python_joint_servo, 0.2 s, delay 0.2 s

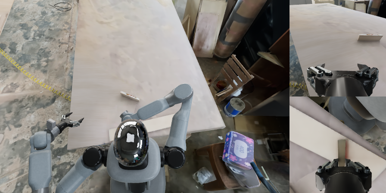R joints -133 -78 106 127 -12 17 -68, 240 74 836, 13 13 -98, -69 72 1, 22. L joints 137 -49 -111 -123 -58 31 47, 297 431 939, 73 -35 -59, -41 -91 3, 101. Camera -92 -43 1996, 46 -1 -89, 1 -100 1
right.servo_j([-2.324, -1.364, 1.846, 2.214, -0.212, 0.301, -1.188])
right.gripper.move(0.022)
left.servo_j([2.394, -0.848, -1.935, -2.146, -1.021, 0.536, 0.812])
left.gripper.move(0.101)

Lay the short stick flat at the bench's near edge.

right.servo_j([-2.288, -1.318, 1.873, 2.217, -0.163, 0.341, -1.196])
right.gripper.move(0.005)
